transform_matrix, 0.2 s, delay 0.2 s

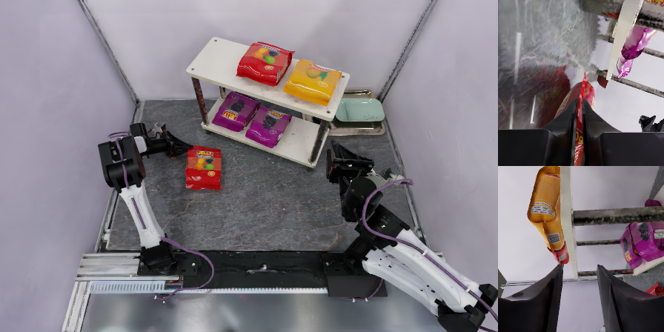R 255 -209 326, 99 -10 -5, -5 1 -100, 39. L 458 284 45, 45 -81 -38, 26 -29 92, 3. Camera -167 11 973, 50 2 -87, 0 -100 -3
right matrix: -0.104 -0.045 0.993 0.255 -0.994 0.014 -0.104 -0.209 -0.009 -0.999 -0.047 0.326; gripper: 0.039
left matrix: 0.855 0.265 0.446 0.458 0.512 -0.289 -0.809 0.284 -0.085 0.920 -0.382 0.045; gripper: 0.003

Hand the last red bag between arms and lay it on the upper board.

right matrix: -0.106 -0.045 0.993 0.255 -0.994 0.014 -0.105 -0.209 -0.009 -0.999 -0.046 0.326; gripper: 0.040
left matrix: 0.850 0.296 0.436 0.468 0.516 -0.301 -0.802 0.275 -0.106 0.907 -0.408 0.093; gripper: 0.000
